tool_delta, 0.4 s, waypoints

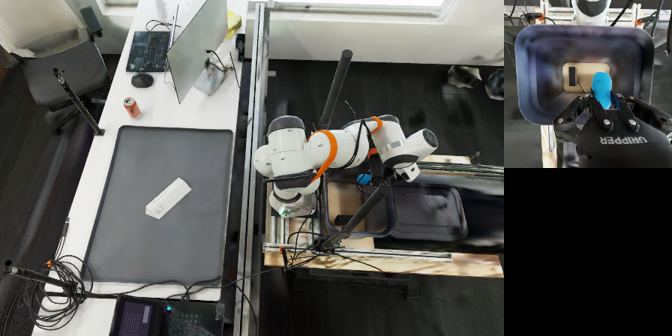R 486 1212 568, -27 96 3, 5 -1 100, 36. Camera 1463, 0 89 46, 100 0 0

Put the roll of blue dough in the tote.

R485505678501496501464
